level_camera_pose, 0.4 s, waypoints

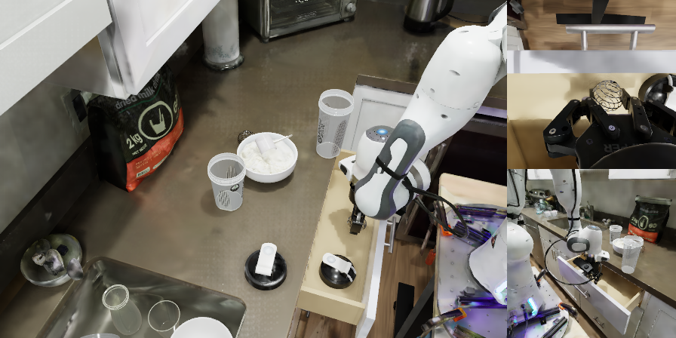R 288 950 688, 1 100 0, -31 0 -95, 51. Camera 836, 0 72 69, 100 0 0
R572738422501600500469500405051

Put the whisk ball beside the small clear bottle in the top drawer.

R569744425500600500470500405011
